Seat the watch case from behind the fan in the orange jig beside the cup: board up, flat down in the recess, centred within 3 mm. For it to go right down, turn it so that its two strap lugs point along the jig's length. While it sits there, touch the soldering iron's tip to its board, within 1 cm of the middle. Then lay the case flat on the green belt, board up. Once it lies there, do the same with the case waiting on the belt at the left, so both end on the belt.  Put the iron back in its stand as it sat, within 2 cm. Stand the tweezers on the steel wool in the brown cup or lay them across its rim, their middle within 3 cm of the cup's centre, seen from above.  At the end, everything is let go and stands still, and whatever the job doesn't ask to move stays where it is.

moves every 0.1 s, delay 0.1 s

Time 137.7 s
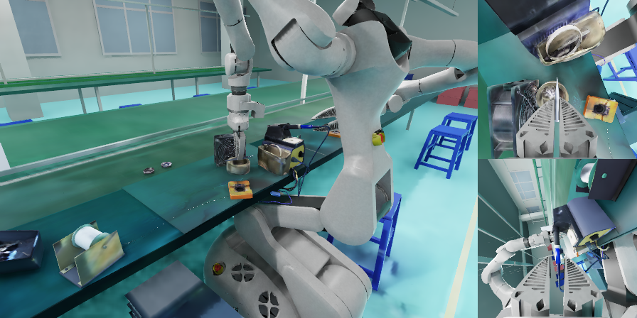C524 R572569488406517470523596484035e691521460 L501601478500600500532500405008e495445430

L498506499
L498505499
L497504499
L497503499
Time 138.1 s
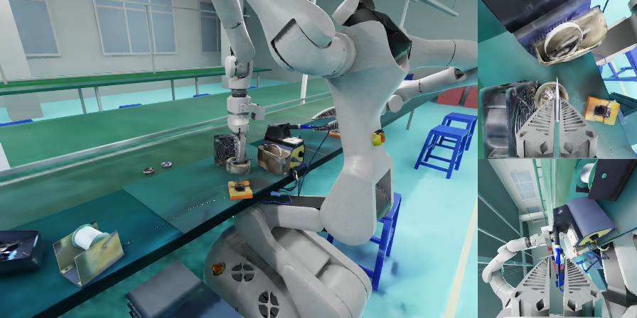C524 R572569488406517470523596484035e691521460 L501603478501600500532500405008e495446431

L497502500
L497502500
L497501500
L497501499500501501517
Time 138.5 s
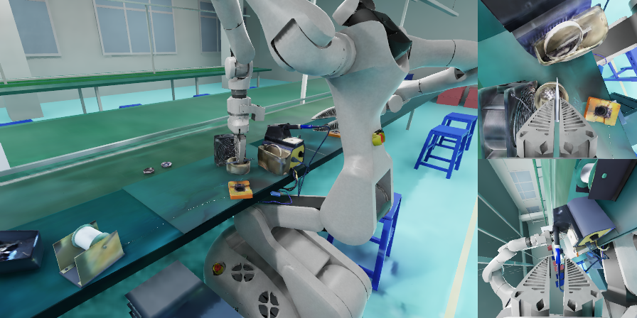C524 R572569488406517470523596484035e691521460 L501604478501600500532500405008e495446431

L496501500500501501517
L497501499500500501512
L498500499
L499500499
